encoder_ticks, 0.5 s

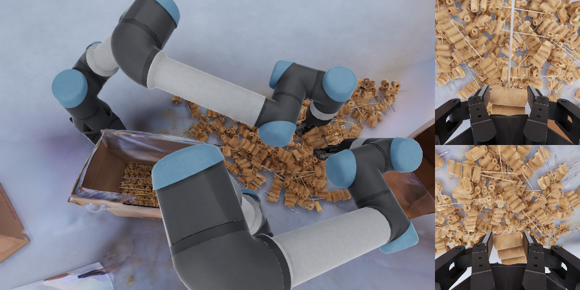R joints -210 -106 131 -108 -61 91, 394 -348 281, 14 47 -87, -86 50 13, 41. L joints -249 -45 53 -98 -84 -139, 424 -270 279, 10 2 -99, 93 -36 9, 52. Camera -98 -337 1107, 31 28 -91, 67 -74 0
-338,839,3544,816,1351,3080,41,-790,1532,2646,933,1091,469,52

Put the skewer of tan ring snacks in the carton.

-338,839,3544,816,1351,3080,41,-790,1534,2650,930,1089,470,52
